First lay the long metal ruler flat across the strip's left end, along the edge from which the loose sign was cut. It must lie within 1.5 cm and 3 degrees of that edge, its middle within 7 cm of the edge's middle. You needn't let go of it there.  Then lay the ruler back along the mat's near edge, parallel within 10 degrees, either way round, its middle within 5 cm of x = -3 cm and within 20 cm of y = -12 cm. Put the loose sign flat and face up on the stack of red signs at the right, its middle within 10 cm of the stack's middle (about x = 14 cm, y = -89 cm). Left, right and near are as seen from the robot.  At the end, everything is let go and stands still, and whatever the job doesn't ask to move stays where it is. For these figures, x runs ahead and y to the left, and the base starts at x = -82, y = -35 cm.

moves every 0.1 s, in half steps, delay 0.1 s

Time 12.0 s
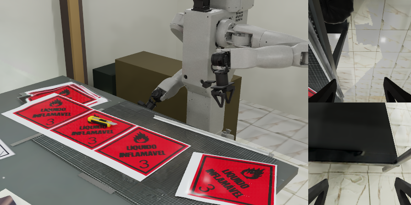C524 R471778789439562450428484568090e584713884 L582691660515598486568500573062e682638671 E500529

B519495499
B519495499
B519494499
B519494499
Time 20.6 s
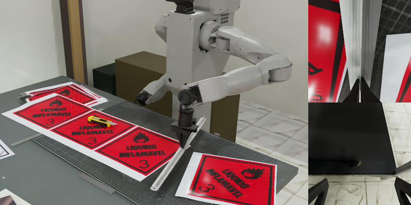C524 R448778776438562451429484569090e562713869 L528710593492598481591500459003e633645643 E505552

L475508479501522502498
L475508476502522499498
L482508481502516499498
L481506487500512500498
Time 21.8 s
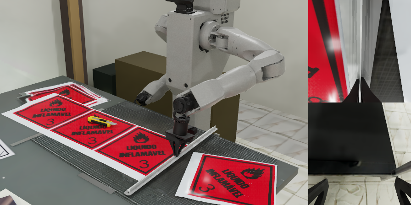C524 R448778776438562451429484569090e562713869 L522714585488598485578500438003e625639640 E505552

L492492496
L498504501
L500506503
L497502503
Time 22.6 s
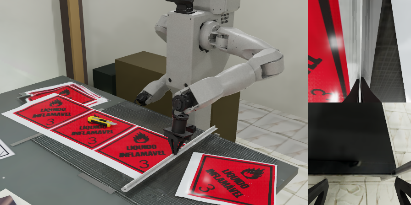C524 R448778776438562451429484569090e562713869 L520712585487598484577500437003e623637639 E505552

L492512506
L488520510
L488520510
L490522510e497540503
L492522509e500548503
L495528509e501546504
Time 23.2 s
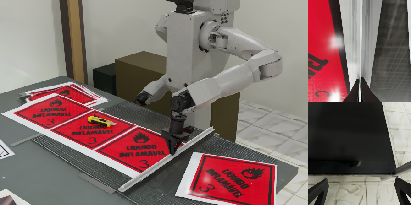C524 R448778776438562451429484569090e562713869 L517712586486598483577501437003e622639639 E505552

L505542512
L507536512
L502522506
L497512500
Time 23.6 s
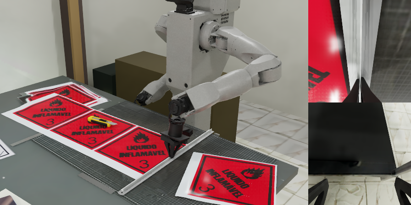C524 R448778776438562451429484569090e562713869 L517717588487598484577500437003e622645640 E505552

L497514500e500522503
L499510498e501520502
L504516505
L505514503
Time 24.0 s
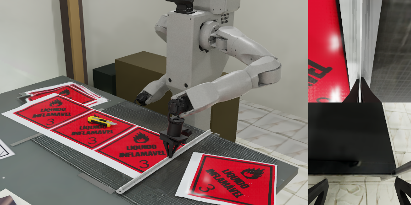C524 R448778776438562451429484569090e562713869 L516717587486598484577501437003e621646640 E505552

L504510502
L504510502
L504508502
L503508500
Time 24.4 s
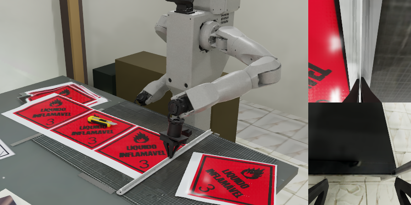C524 R448778776438562451429484569090e562713869 L516717587486598484577501437003e621646640 E505552

L503506500
L503506500
L503506500
L503506500
L502504499
L502504499
L501504502
L501504502
L502504499
L500504500
L500504500
hold
L503486503500496500498
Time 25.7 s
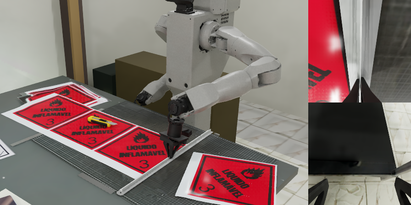C524 R448778776438562451429484569090e562713869 L516718587486598484577501437003e621647640 E505552

L501466504500494500498
L509450514500480503498
L512436521498468504498
L514442533499462506498
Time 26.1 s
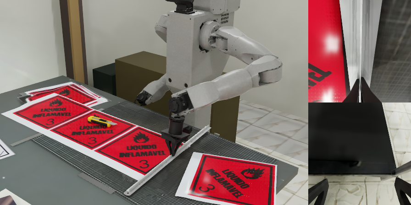C524 R448778776438562451429484569090e562713869 L519715590491598483584498445003e623645640 E505552

L515454537498462504498
L518474544498462504498e533510512
L524486548498464504498e534516513
L529498554501462504498
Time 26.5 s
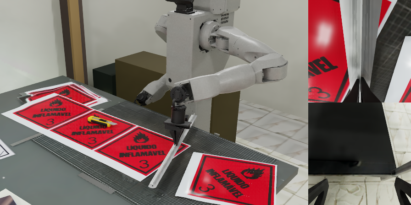C524 R448778776438562451429484569090e562713869 L523707598495598479595499470003e629643642 E505552

L535506559503462503498
L530498553500462503498
L526490551498462504498
L523488551498464504498
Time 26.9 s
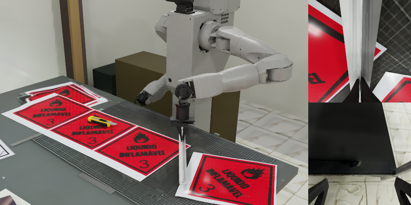C524 R448778776438562451429484569090e562713869 L530710609501598480600498494003e634645644 E505552

L526490551500464503498
L526492551500462503498
L526492551498462504498
L526492551498464504498
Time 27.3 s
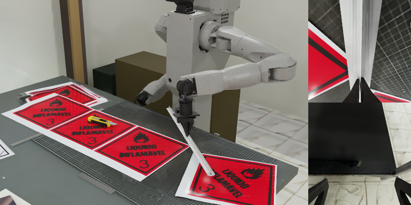C524 R448778776438562451429484569090e562713869 L537710621507598480597498525003e640645646 E505552

L526492551497462503498
L526494551497462503498
L523494551500464503498
L528496550500464503498
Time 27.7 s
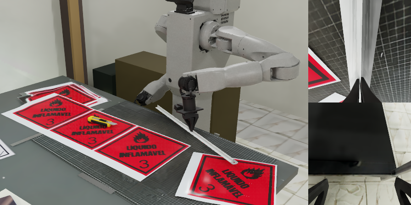C524 R448778776438562451429484569090e562713869 L543710633512598482586498551003e644644648 E505552

L529496548497462503498
L516496529497478503498
L508504519500484503498
L508512516498482504498
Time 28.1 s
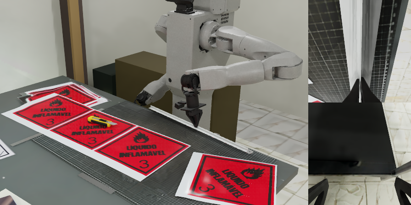C524 R448778776438562451429484569090e562713869 L548710642516598486574498568003e647644650 E505552

L506510511497486503498
L501514504
L496518498
L495518497
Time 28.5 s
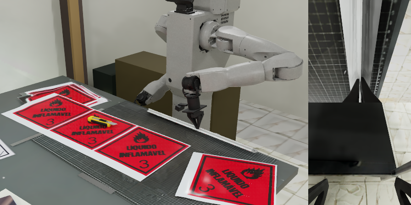C524 R448778776438562451429484569090e562713869 L550714645517598487568498573003e648645650 E505552

L495512497
L492510496
L491508495
L491510495
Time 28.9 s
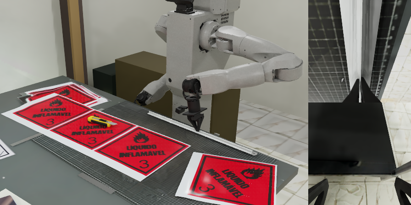C524 R448778776438562451429484569090e562713869 L550717645517598486569498573003e648646650 E505552

L492512496
L493512495
L493508495
L495508497498500501520
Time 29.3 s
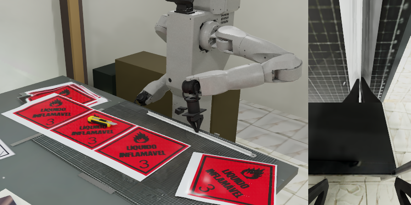C524 R448778776438562451429484569090e562713869 L550718645516598486568499573003e647646650 E505552

L495508497498500501520
L496508498500500500515
L501508504
L501508504
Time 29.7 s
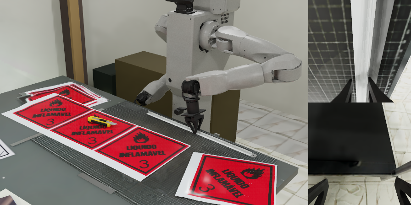C524 R448778776438562451429484569090e562713869 L548718643515598484569502573020e647646650 E505552

L501508504
L501508504
L501508504
L501508504
L501506504
L501508504
L501508504
L501508504
L501508504
L501508504
L501508504
L501506504
L501508504
L501508504
L501508504
L503488503
L501468504
L509446482501496504500
L511428457498494507500
L526446437499488508506
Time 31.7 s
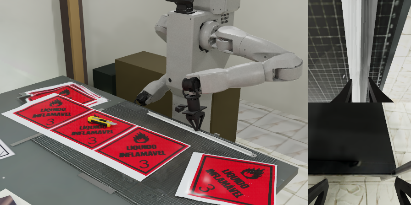C524 R448778776438562451429484569090e562713869 L551713644517598488568498573021e649645651 E505552

L533472426499484508506
L538488430501484507500
L539490431501486507500
L537488431499486508500
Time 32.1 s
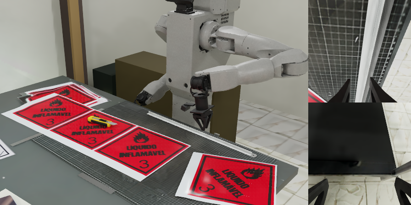C524 R448778776438562451429484569090e562713869 L557708632514599491561499579025e656642655 E505552

L537486428499484508500
L537488428501484507507
L537488428501484507508
L534486428499486508505
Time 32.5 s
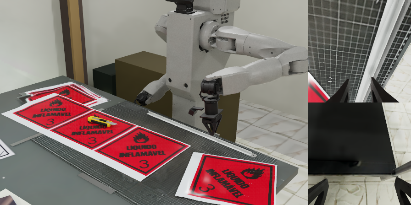C524 R448778776438562451429484569090e562713869 L565707620511599495552499585030e661640658 E505552

L534484428499486508500
L536484427499484508500
L536484427499484508500
L533486434499486508507
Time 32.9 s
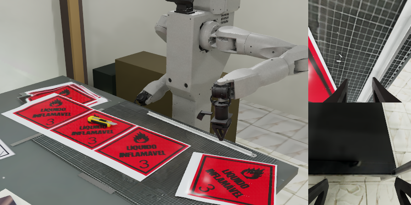C524 R448778776438562451429484569090e562713869 L572707609508600498544499590032e663639660 E505552

L527486442499488508507
L521486449498490507500
L514486457497492505500
L510486465497494505500
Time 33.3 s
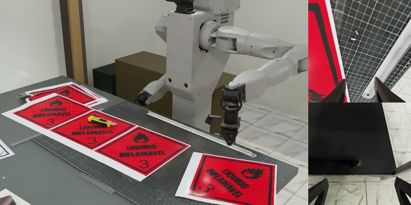C524 R448778776438562451429484569090e562713869 L579706598504600500536498593038e664639661 E505552

L504488476
L503488479
L503488479498498504500
L502488477
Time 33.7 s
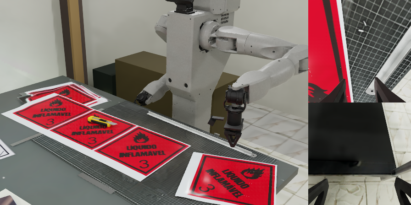C524 R448778776438562451429484569090e562713869 L581706595503600500534498594038e664639661 E505552

L502486477498496504500
L501488479
L502488480498498504500
L497488484
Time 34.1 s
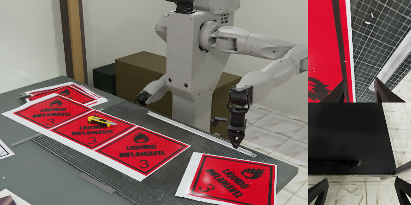C524 R448778776438562451429484569090e562713869 L583705592502600501531498595038e664639661 E505552

L494488489
L492490494
L492490494
L492490494
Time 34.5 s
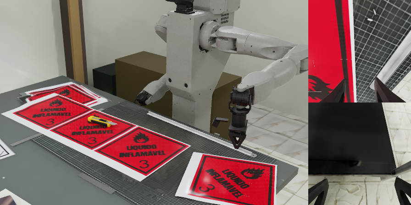C524 R448778776438562451429484569090e562713869 L584705591502600501531498595038e664639661 E505552

L493492495
L495498497
hold
hold
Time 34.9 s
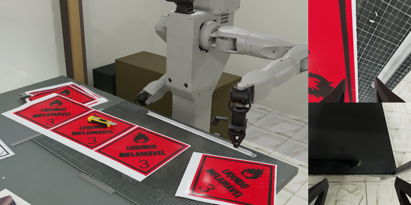C524 R448778776438562451429484569090e562713869 L583704590501600500531499595038e664639661 E505552

hold
hold
L502518496
L501534494
L501548494500498500500
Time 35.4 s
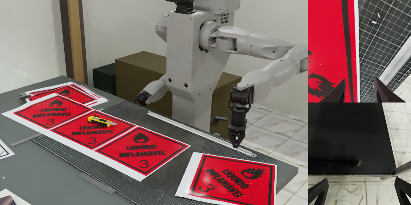C524 R448778776438562451429484569090e562713869 L582704589500600499531501595038e664639661 E505552

L504556499
L504548502
L502536499
L502522499
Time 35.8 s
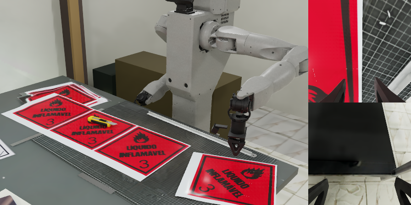C524 R448778776438562451429484569090e562713869 L583713588500600499530501595038e663640660 E505552

L501522502
L501522502
L503526503
L503518503
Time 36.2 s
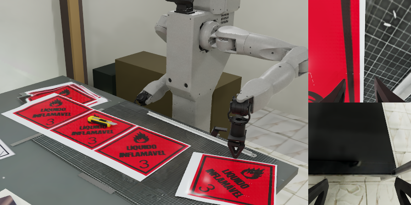C524 R448778776438562451429484569090e562713869 L583715588500600499530501595038e662641659 E505552

L501518504
L501520502
L503524503
L503518503
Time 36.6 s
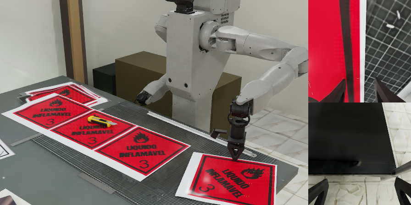C524 R448778776438562451429484569090e562713869 L583718588500600499530501595038e662641659 E505552

L503512503502500499462
L503508503502500499462
L502510506502500499477
L501510504502500499492
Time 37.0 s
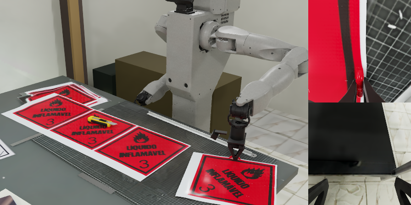C524 R448778776438562451429484569090e562713869 L583718588500600499530501595009e661641659 E505552

L503510503500500497492
L503508503502500499492
L500508503
L501508502
L501506502
L503506503
L500506503
L501506502
L501506502
L501506502
L501506502
L501506502
L501504502
L501504502
L501506502
L500486497497500500492
L499466496
L499426486497502503492
L491388476494504505492
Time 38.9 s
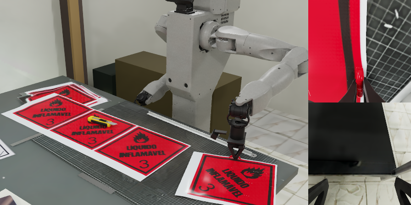C524 R448778776438562451429484569090e562713869 L583717589502600501531498595009e661641659 E505552

L490362462488504507492
L489360465488502507492
L491370471491502508492
L493372472491504508492
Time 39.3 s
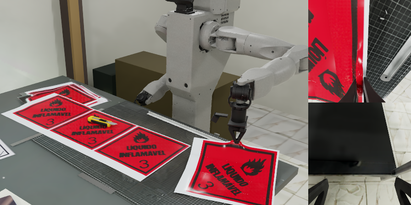C524 R448778776438562451429484569090e562713869 L581696585500600498534502594009e661638659 E505552

L493370472491504508492
L489366470489502506492
L482368476491504508492
L475372479491506508492
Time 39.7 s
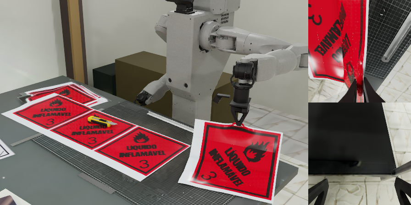C524 R448778776438562451429484569090e562713869 L581674581499600495537506593009e660636657 E505552

L473378483491504508492
L481418487491502508492
L488440495492502506492
L492452494494500505492
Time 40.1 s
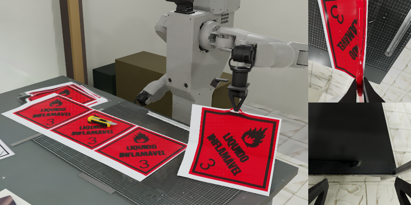C524 R448778776438562451429484569090e562713869 L577659579496600492539509592009e656634654 E505552

L495444494495500504492
L486416493494502505492
L475378492491504508492e486428493
L466348490488506510492e481410490
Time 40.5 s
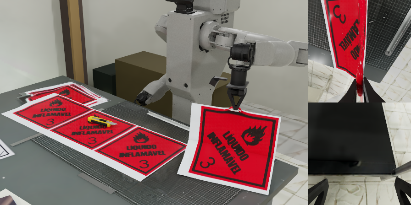C524 R448778776438562451429484569090e562713869 L576658579497600492540509591009e655632654 E505552

L470358491488504510492e482416491
R497490497e496482495 L462346492488506510492e478414489
R499494498 L455336493486506509492e474402488
L462360495486506509492e480422491
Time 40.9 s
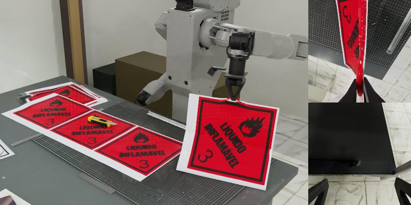C524 R448778777438562451429484569090e561710868 L573647579495599490541511591009e653624653 E505552

L456354497486506509492e475414489
L457364499488506510492e477428491
L463380499489506509492
L482424500492502506492
